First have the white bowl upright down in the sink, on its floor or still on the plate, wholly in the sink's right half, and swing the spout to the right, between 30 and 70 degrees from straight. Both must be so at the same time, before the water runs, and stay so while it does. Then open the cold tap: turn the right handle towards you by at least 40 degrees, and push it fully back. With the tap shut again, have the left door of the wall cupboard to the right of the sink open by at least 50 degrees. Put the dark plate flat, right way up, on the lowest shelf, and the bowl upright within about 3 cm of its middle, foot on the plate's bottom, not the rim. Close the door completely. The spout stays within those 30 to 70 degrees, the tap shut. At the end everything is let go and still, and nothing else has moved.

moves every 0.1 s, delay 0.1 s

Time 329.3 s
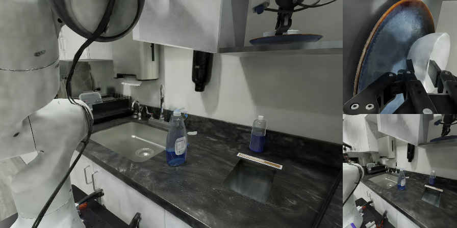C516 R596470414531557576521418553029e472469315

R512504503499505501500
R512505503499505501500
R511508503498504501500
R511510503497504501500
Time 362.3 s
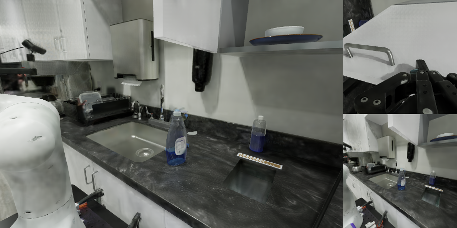C516 R495427339566543561535410526000e370487293

R542496481497502496500
R544496482497502496500
R546496482497502496500
R551496481497502496500
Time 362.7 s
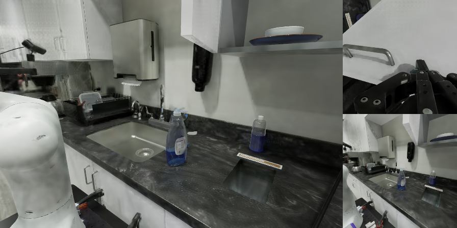C516 R506427334566543561535410526000e376482291

R543496484497502496500
R546496485497502496500
R548496487497502496500
R553496486497502496500
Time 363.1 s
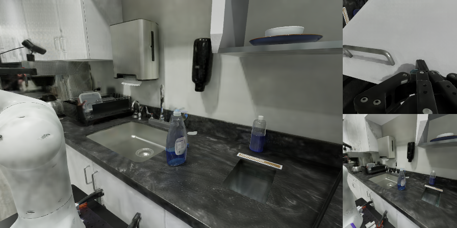C516 R516427331566543561535410526000e381478290

R544496488497502496500
R547496490496502496500
R549496491496502496500
R555495491497502496500
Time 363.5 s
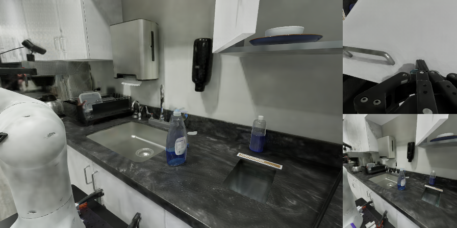C516 R528427329566543561535410526000e390473290

R545495492497502496500e532486498
R548496494497501496500
R549496496497501496500
R554495497497501496500
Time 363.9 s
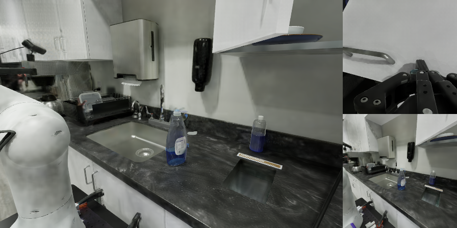C516 R538427328567543561535410526000e397470290

R544495497497502496500
R547496500497502496500
R549496502497502496500
R554495503497502496500
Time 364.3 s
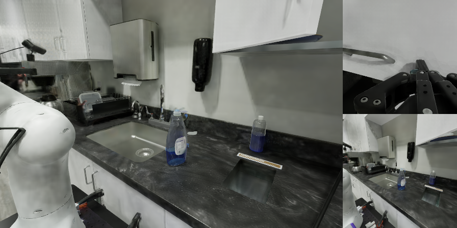C516 R551427329566543561534410526000e407466290

R544495502498501496500
R546495505498501497500
R547495508498501497500
R552495510499501496500
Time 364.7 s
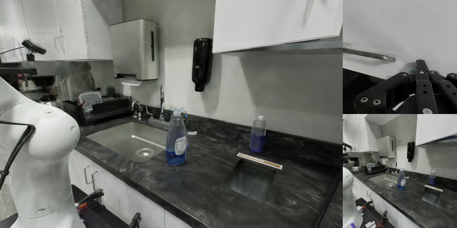C516 R562427331567544560535410527000e416463293

R543495508499501496500
R544495510498502496500
R545495512498502496500
R550495514498502496500
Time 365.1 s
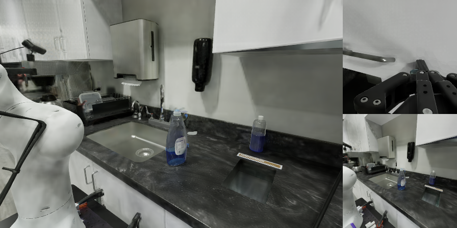C516 R573427334566544561535410527000e426460297

R541495511499501496500
R542495514498502496500
R542495516498502496500
R545495518499501496500
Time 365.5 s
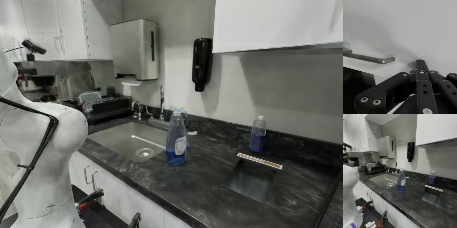C516 R583427339567544560534410527000e436458302

R546496521499501497500
R545496523499501497500
R542496523499502497500
R539496523499502497500
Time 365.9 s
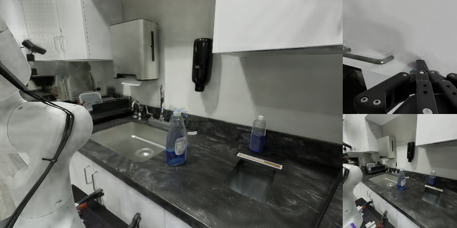C516 R595427346567544560534410528000e447458308

R533498518
R529500514
R526502511
R525504510
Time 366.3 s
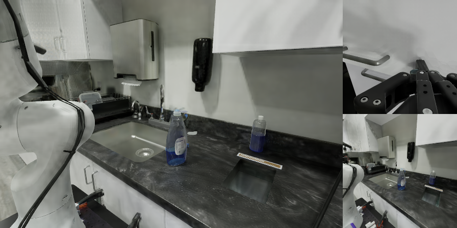C516 R602425353568544559532410530000e455460312

R523506509
R521507508
R520508507
R519509507
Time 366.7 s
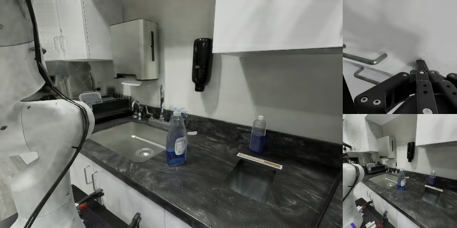C516 R605424356569544558532410530000e459461315

R518510507
R518511507
R517511507
R517511507
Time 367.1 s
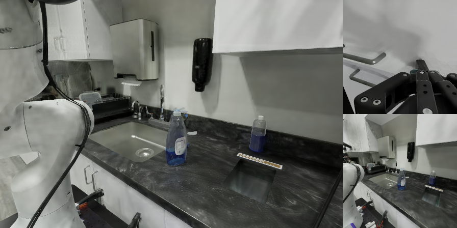C516 R607423358569543558531410530000e462462316

R517511507
R517512507
R515512505
R514513504
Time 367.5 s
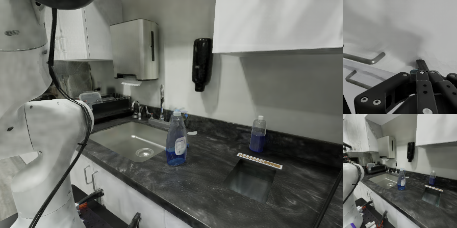C516 R609423359569543558531410529000e464463316

R513513502
R512513502
R512513502
R512513502
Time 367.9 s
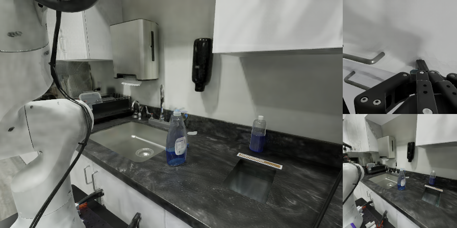C516 R609423360569542558531409529000e465464316

R511512502
R508508502
R504503501
hold
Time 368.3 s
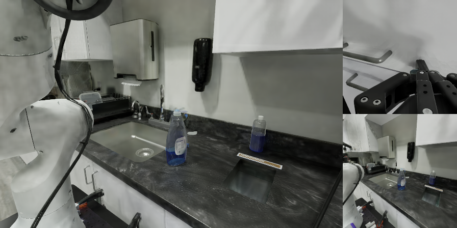C516 R612427360568543559533410528000e467465316

R500497501
R499497501
R490497489500500499540
R480497478500500499540
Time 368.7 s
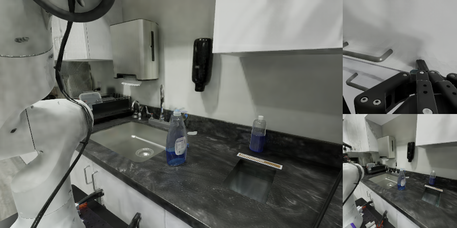C516 R612427360568543559532410528002e467465315

R480499479500500500540
R475502472499500500540
R472505471497499500540
R470506471496499500540
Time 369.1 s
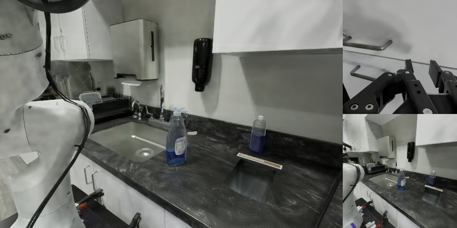C516 R608423352569540560532408524035e462464312

R475509477496499501540
R477512481495499501539
R479514486495498502530
R480514488495498502521
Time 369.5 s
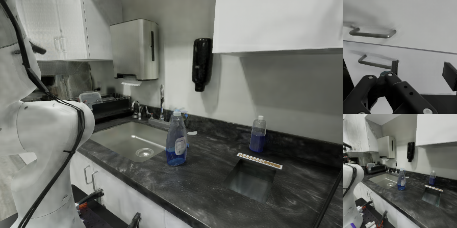C516 R602421344570539560531408524072e456462308

R481513489495498502512
R483513492496498502500
R485513494496498502500
R486514495496498502500
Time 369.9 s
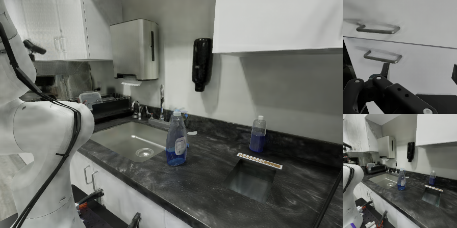C516 R598420339570539559531408524088e452461306

R487514496496498502500
R487514496496498502500
R487514497496498502500
R489514499496498502500
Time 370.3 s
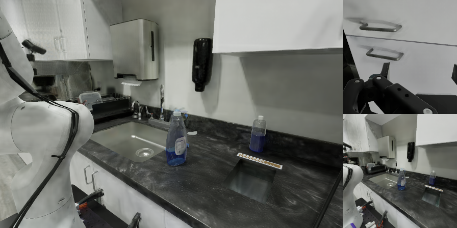C516 R596420337570539559531408524088e450461305

R491514501496498502500
R493515503496498502500
R493515503496497502500
R493514503496497502500
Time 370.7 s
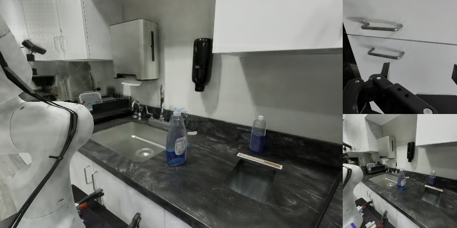C516 R595420336570539559531408524088e449460305

R493514503496498502500
R495511501496499501500
R497508499
R498505498
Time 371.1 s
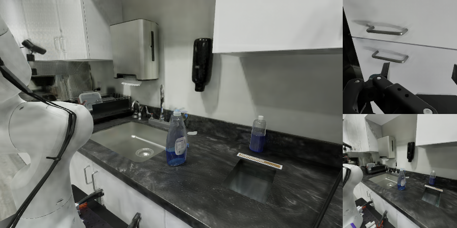C516 R594423337569542560532409527088e447460305

R499502498
hold
hold
R500498500
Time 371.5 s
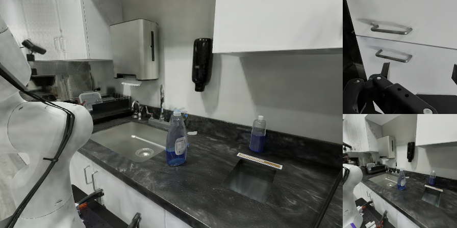C516 R594424337569543558532410529088e446459306

R500498500
R500498500
R500498500
R500498500
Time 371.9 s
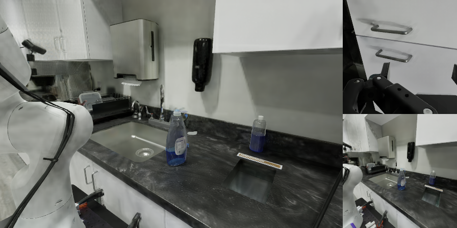C516 R594424337569543558532410529088e446459306

R500498500
R500498500
R500498500
R500498500
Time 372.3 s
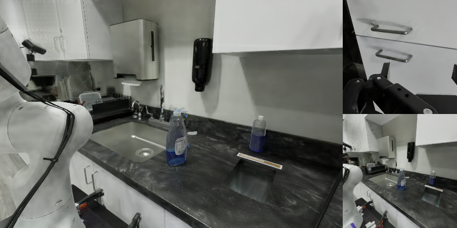C516 R594424337569543558532410529088e446459306

R500498500
R500498500
R500498500
hold
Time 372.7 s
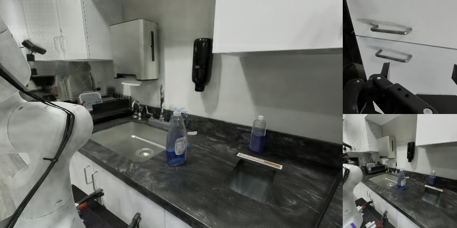C516 R594424337569543559532410528088e446459306

hold
hold
hold
hold
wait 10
done
